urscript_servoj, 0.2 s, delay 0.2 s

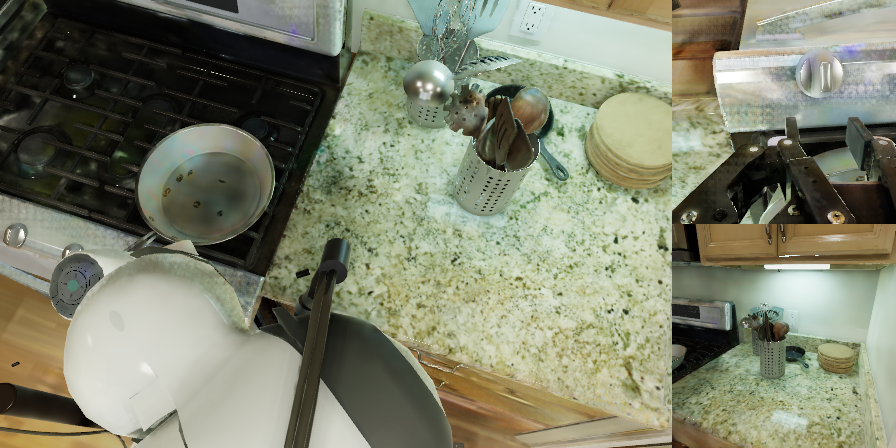R joints 51 -9 9 -163 -44 162 100, 204 340 105, 31 6 -95, -3 100 5, 40. Camera 43 -2 964, 39 16 -91, 39 -92 0
servoj([0.8943, -0.1621, 0.1521, -2.8463, -0.7667, 2.8243, 1.7406])
rq_move(137)

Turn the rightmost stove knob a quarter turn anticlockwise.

servoj([0.8869, 0.0464, 0.1547, -2.7383, -0.9119, 2.8406, 1.8427])
rq_move(138)
